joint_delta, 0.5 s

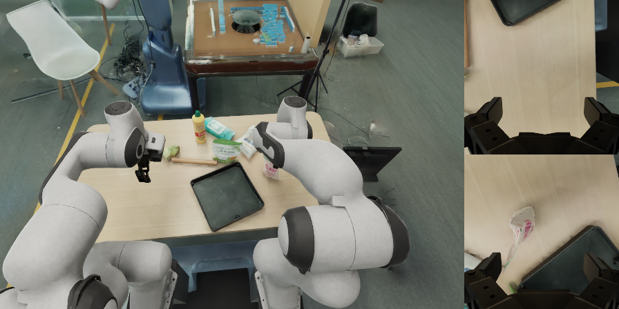R joints -3 -19 2 -147 1 128 59, 417 -259 243, 0 0 -100, -96 27 0, 85. L joints -1 -41 0 -154 0 113 46, 326 244 305, 0 0 -100, -100 3 0, 85. Camera -145 -38 1111, 56 -3 -83, -2 -100 2

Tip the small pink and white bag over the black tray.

R490601511543499556580500
